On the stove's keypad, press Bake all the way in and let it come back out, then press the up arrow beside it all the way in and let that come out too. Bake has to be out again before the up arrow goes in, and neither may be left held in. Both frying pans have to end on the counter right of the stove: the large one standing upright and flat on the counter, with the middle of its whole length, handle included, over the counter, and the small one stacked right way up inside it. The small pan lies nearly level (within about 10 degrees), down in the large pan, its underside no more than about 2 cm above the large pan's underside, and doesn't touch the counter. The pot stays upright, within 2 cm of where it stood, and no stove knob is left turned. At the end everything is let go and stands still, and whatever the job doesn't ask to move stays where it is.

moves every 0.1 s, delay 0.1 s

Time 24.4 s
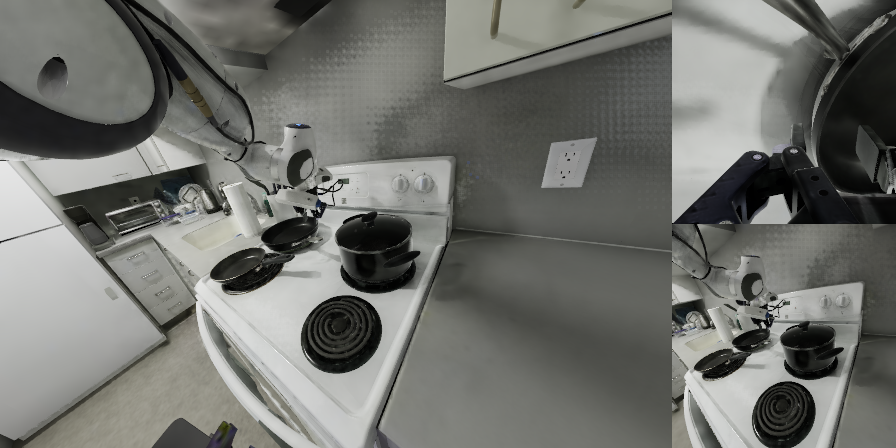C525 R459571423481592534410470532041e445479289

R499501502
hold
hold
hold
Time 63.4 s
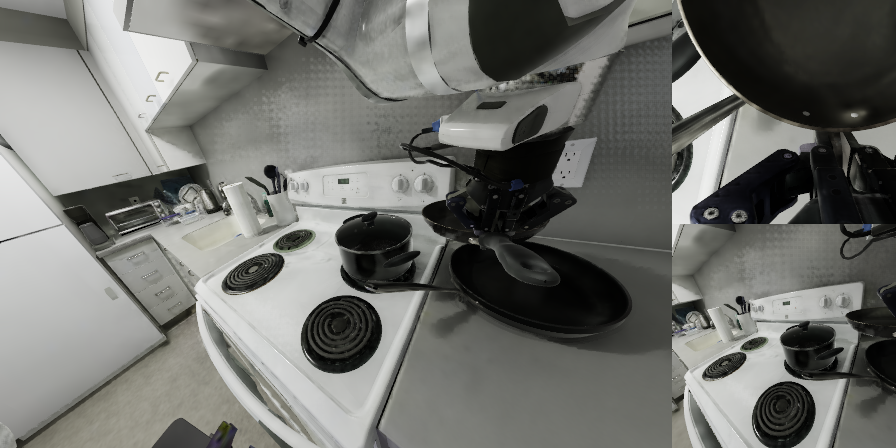C525 R552552316505598519591503458011e442462252

R540524497497515498490
R534518497497513498490
R532522498496513498490
R529525499496513498490
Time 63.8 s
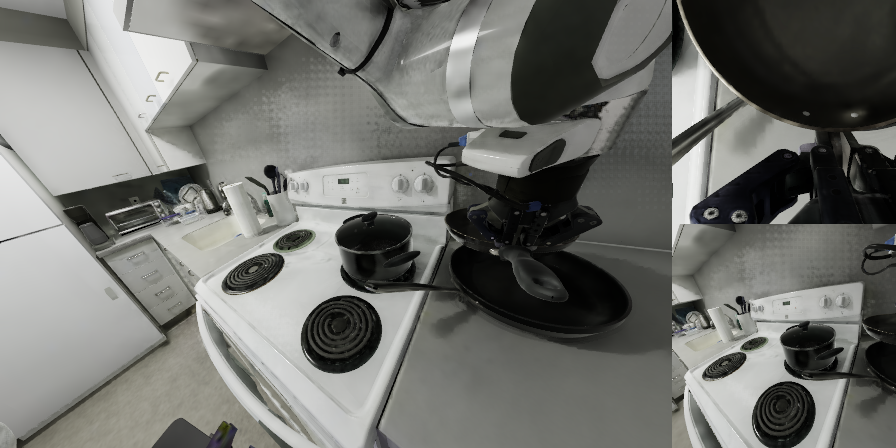C525 R560560316507598518585503448011e450465255

R523519499497511498490
R520520498497508498490
R517518497497505497490
R515517496497504497490
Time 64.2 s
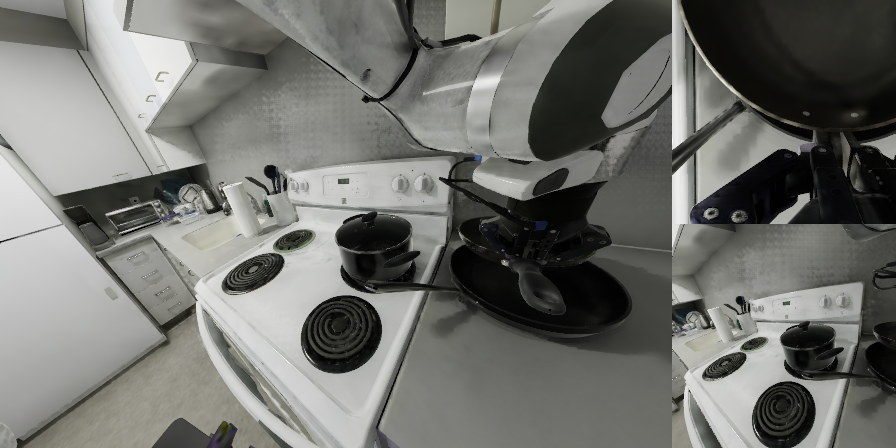C525 R565567316508598516581503441011e455468258

R513515496497503497490
R510509497497503498490
R509507497497502498490
R508506498497502498490
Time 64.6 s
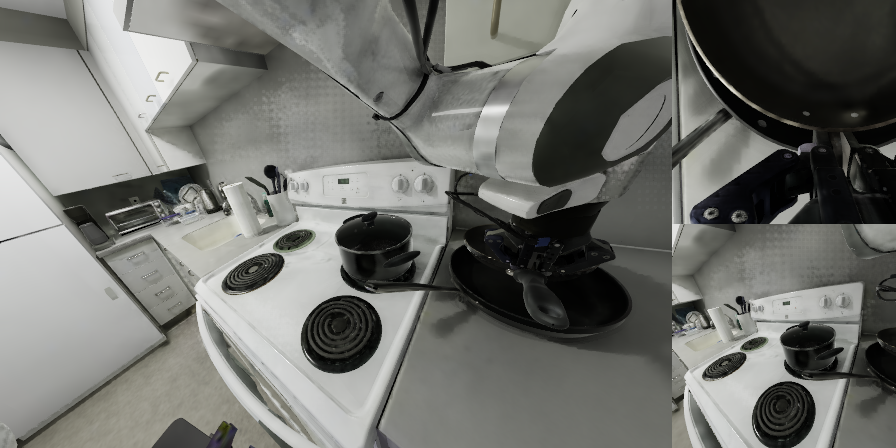C525 R568572315508598516580503440011e458470259

R508506498498502497490
R507507498498502497490
R507508497498502498490
R506509497498502498490
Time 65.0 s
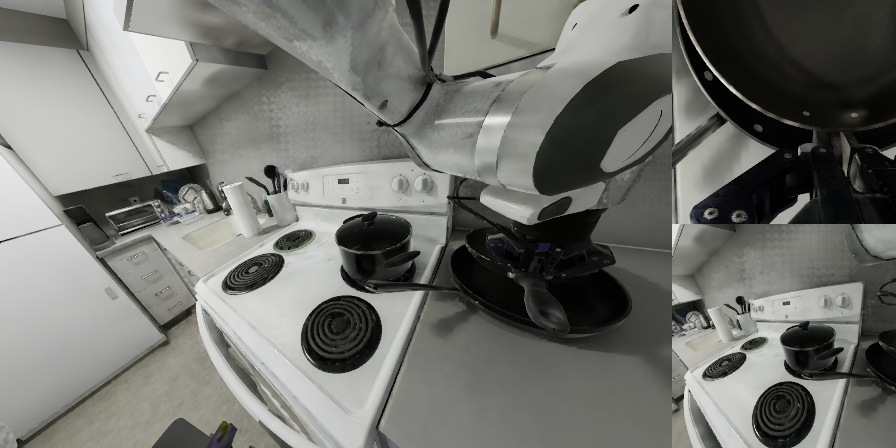C525 R568574315509598516580502440011e459471259

R505506497498502498490
R504503498498502498490
R504501498498501498490
R503499498498501498490
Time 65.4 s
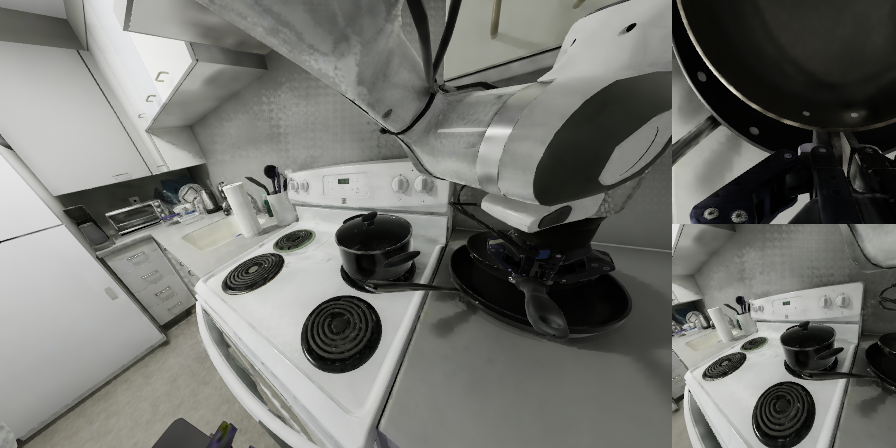C525 R569577315509598516580502440011e460471260

R503498498498501498490
R503498498498501498490
R503499498498501498490
R502499498498502498490
hold
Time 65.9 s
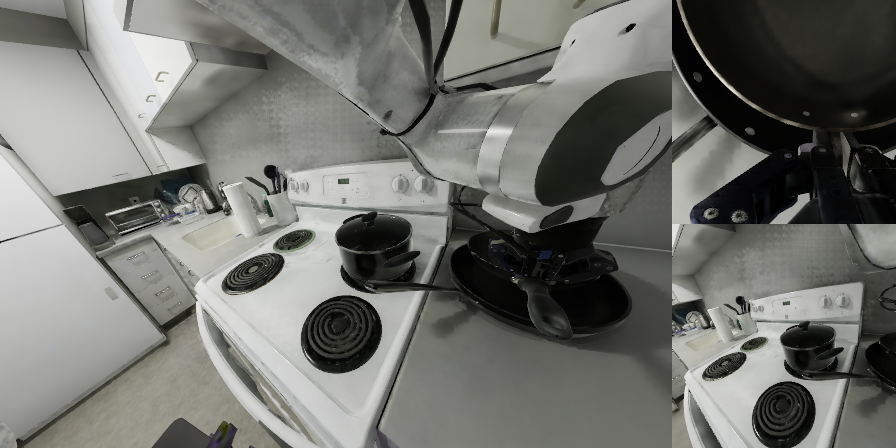C525 R570576315510598515580501440011e460471260

hold
hold
hold
hold
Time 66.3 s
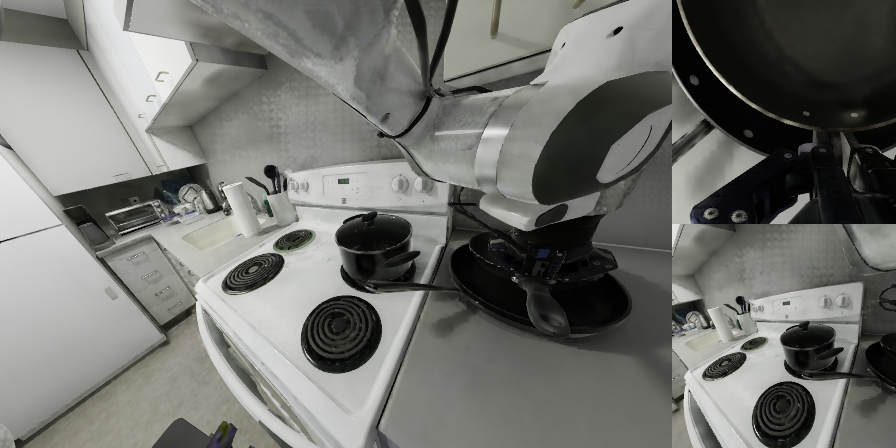C525 R570576315511598514579500439011e460471260

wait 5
R500509501
R501518502
R502526503
R503530503
R504525503
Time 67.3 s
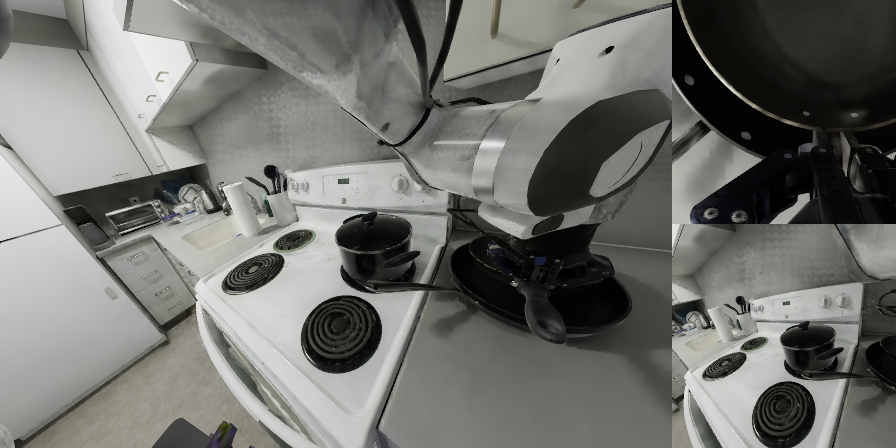C525 R570580315511598513579499438011e461472261

R504521503
R503517503
R503514503
R502511502
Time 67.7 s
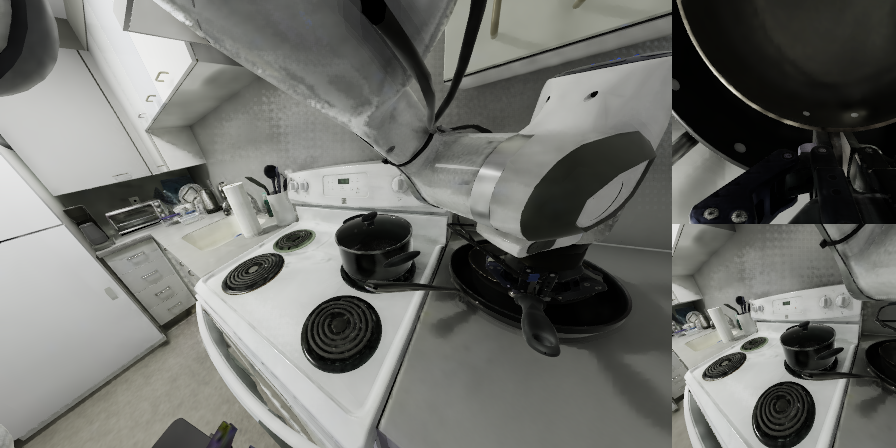C525 R570586315511599513579499438011e463474262

R502511502
R501511502
R501512502
R501512502
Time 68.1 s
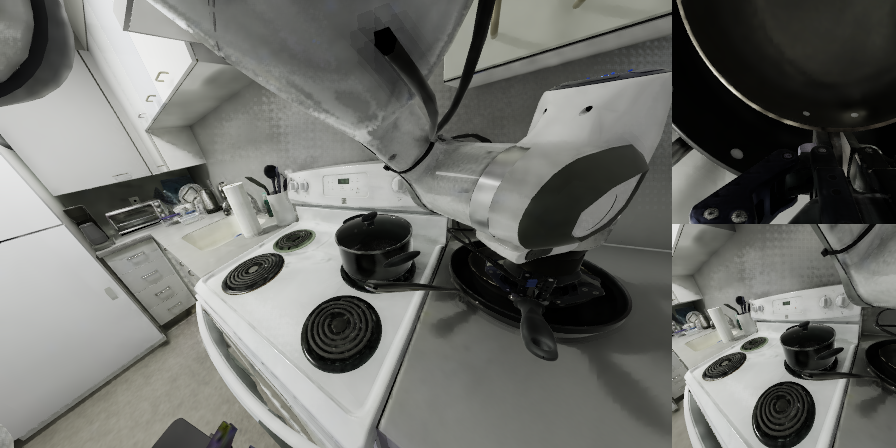C525 R571589315512599513579499438011e464475262

R501510502
R500509501
R499508501
R499508501
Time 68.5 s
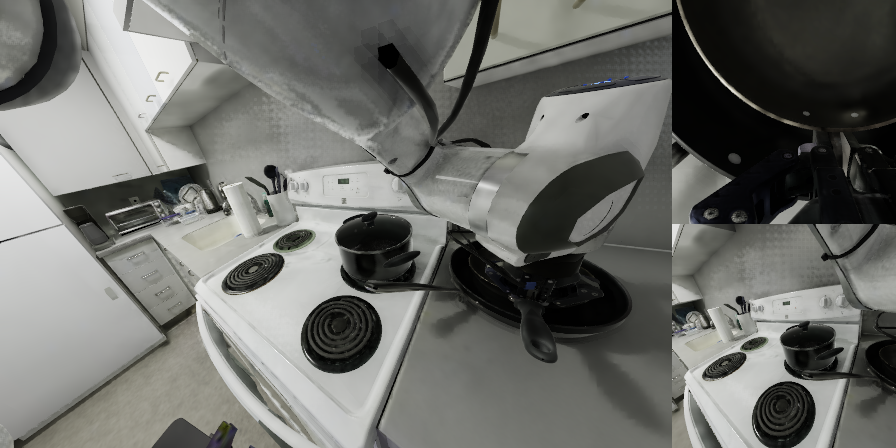C525 R571589315512598513579498438011e465475263

R499508501
R499507501
R499506501
R500503501
hold
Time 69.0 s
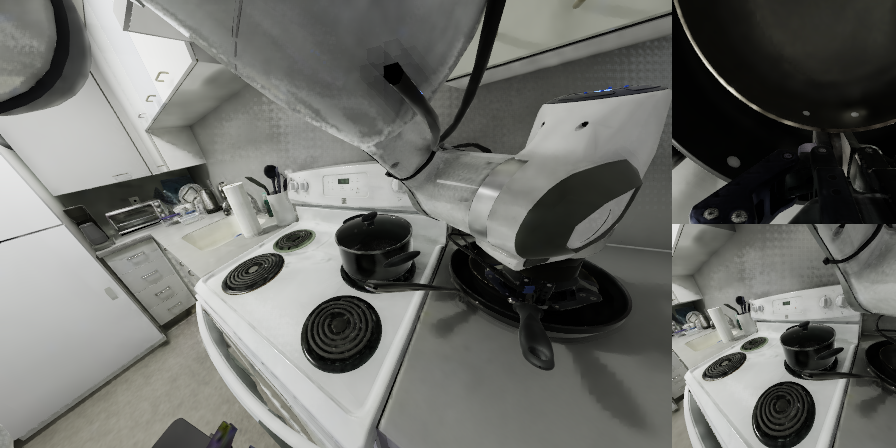C525 R571591315512598513578499438011e465476263

hold
R500501500500499501539
R500501500500499501539
R500501500500499501539
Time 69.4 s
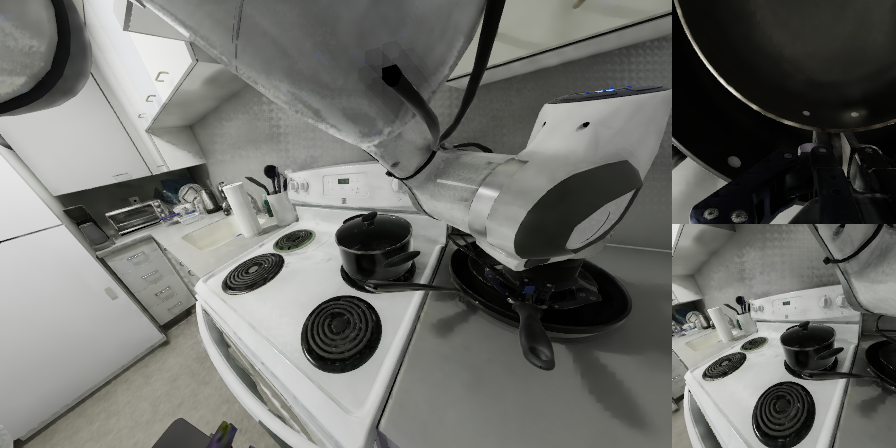C525 R571591315511598514579499438017e465476263

R500500500500500501528
R501499500500500500515
R501498500
R501497500
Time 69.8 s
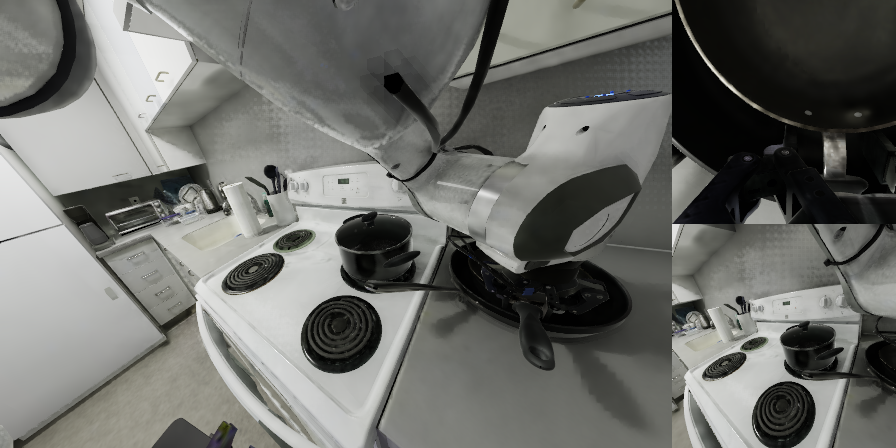C525 R571592315511598514579500439050e466476263

R501498500
hold
hold
hold
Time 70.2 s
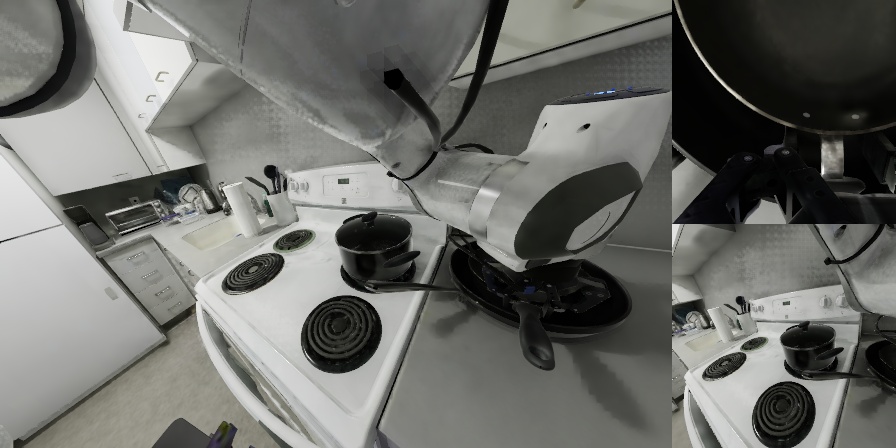C525 R571591316511598514579500439050e466476263

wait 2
R498489498
R497478497
R495460494
R492443491
R489434489
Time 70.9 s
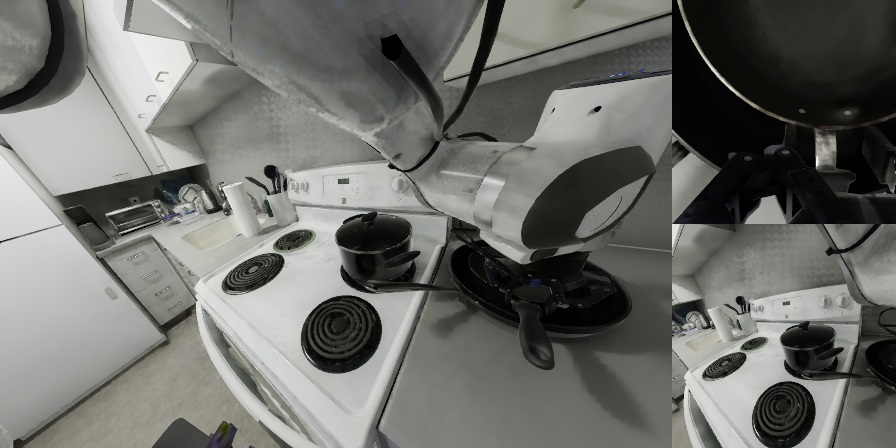C525 R572587315511598514579500439050e464475262

R487432489
R487445490
R489460492
R492479494
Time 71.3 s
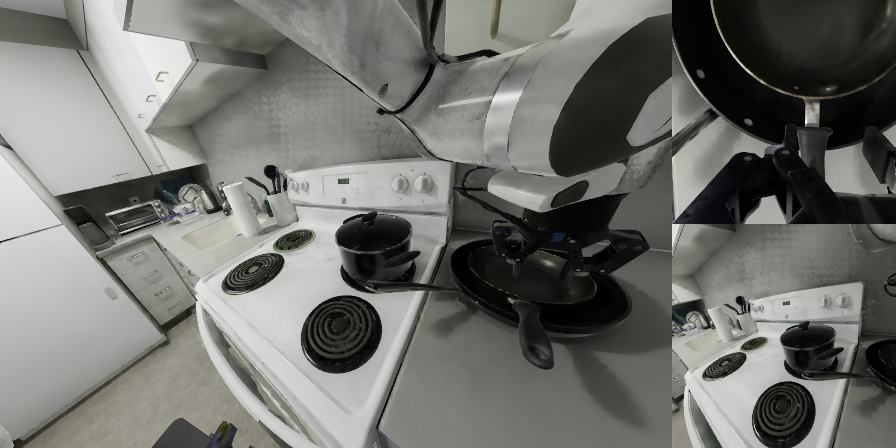C525 R570568313511598515579501439050e457469259

R494492496
R496500497
R496501497
R497501497
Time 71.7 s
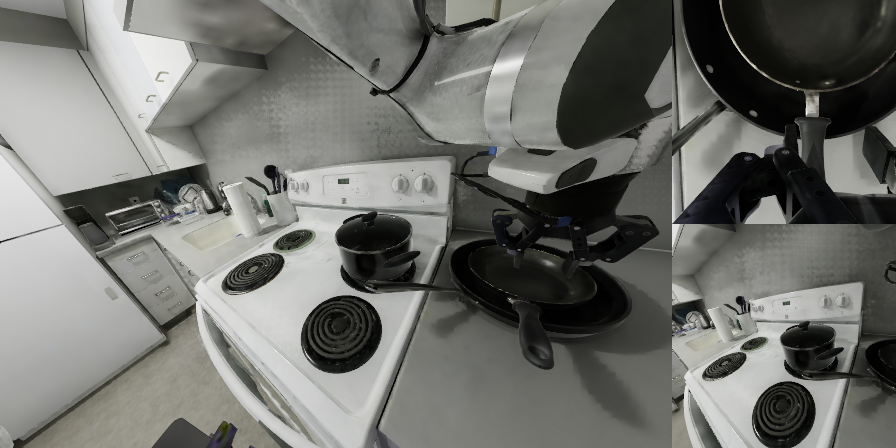C525 R569564312511598515579501439050e455468257

R497501497
R497501497
R497501497
R497501497
R497500498
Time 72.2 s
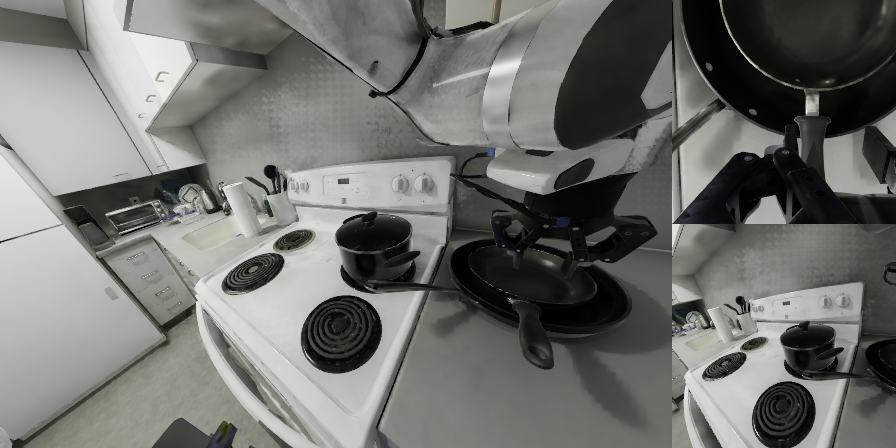C525 R569564312511598514580500439050e455468258

R498499498
R499498499
R499498500
R499498500
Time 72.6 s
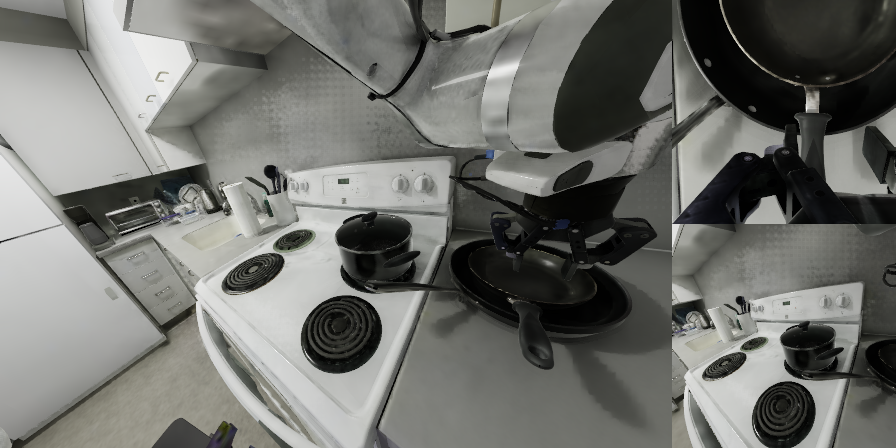C525 R568565312511599514580500439050e455468258

hold
hold
hold
hold
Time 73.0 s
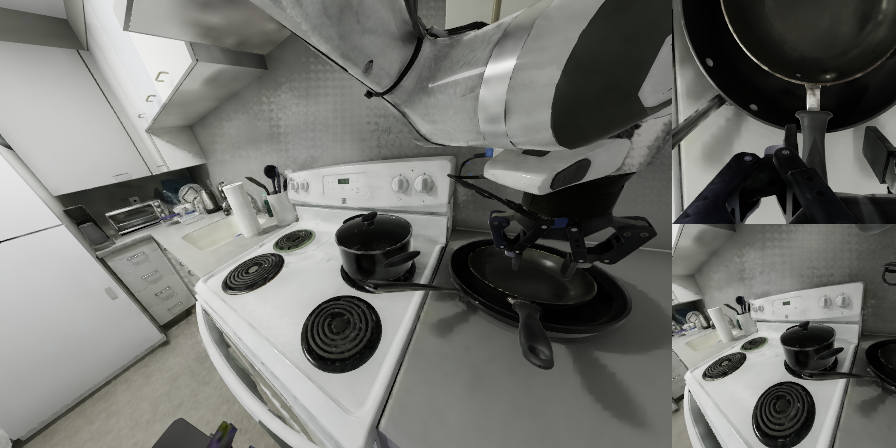C525 R568564311511598514579500439050e454467257

hold
hold
hold
hold
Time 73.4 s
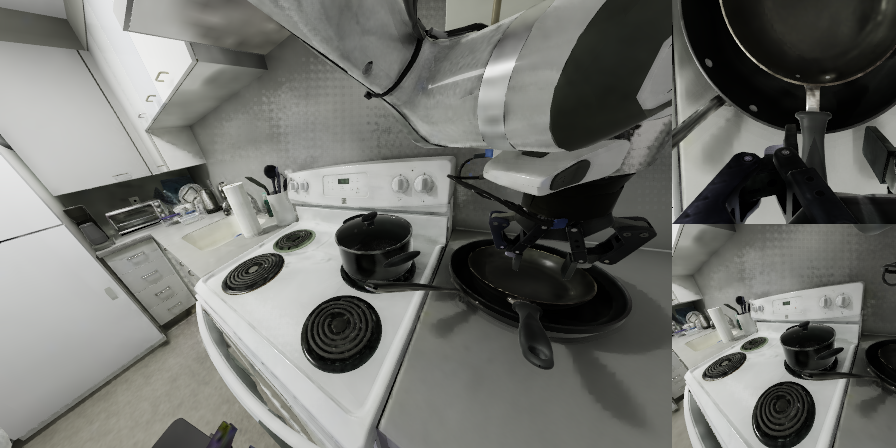C525 R568564312511598514579500439050e454467257

hold
hold
hold
hold
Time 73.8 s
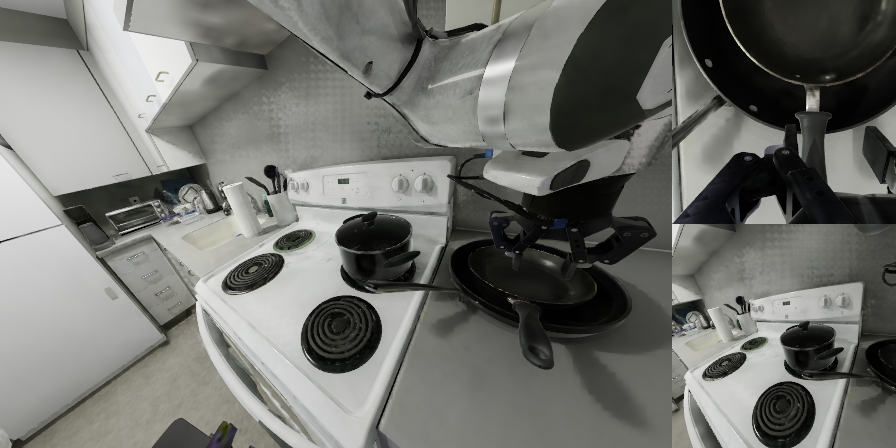C525 R568564312511598514579500439050e454467257

hold
hold
hold
hold
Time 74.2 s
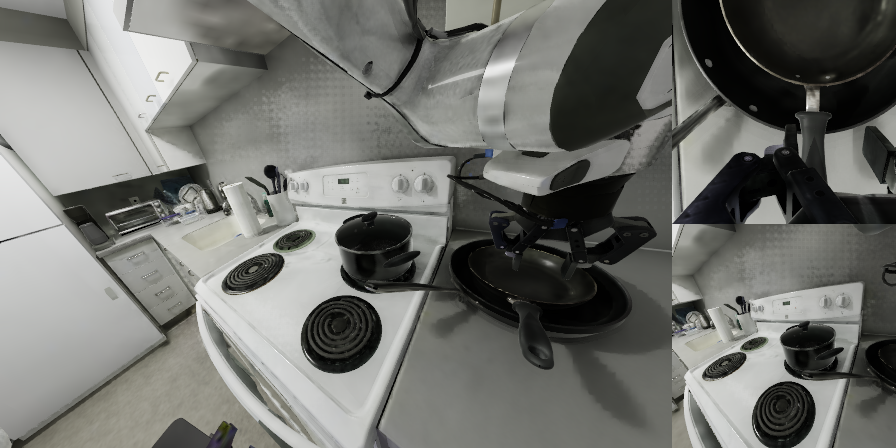C525 R568564312511598514579500439050e454467257

hold
hold
hold
hold
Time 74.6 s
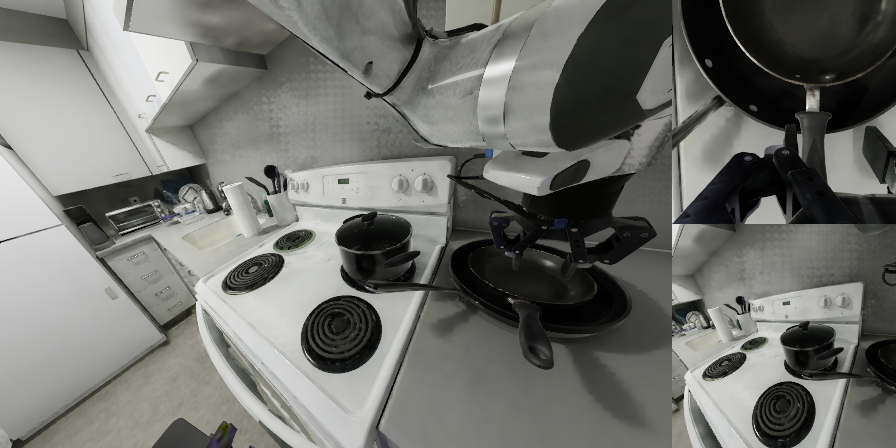C525 R568564312511598514579500439050e454467257

done
